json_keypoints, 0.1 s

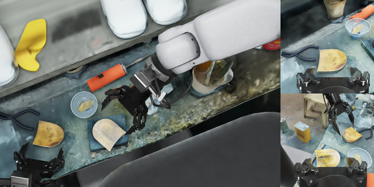R 242 26 88, -24 66 -71, 93 37 3, 87. L 262 227 23, 59 -26 -76, -50 -86 -9, 88. Camera 118 -4 1024, 18 -7 -98, -36 -93 0
{"right": {"points": [271.9, -53.7, 173.3, 192.9, 6.0, 87.0, 292.1, 45.6, 89.7]}, "left": {"points": [191.1, 258.9, 114.4, 235.0, 180.8, 18.0, 289.0, 273.7, 27.8]}}

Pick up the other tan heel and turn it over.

{"right": {"points": [271.8, -53.6, 173.5, 192.5, 5.9, 87.0, 292.6, 45.9, 89.9]}, "left": {"points": [197.2, 254.7, 107.1, 241.0, 176.7, 10.6, 295.0, 269.5, 20.4]}}
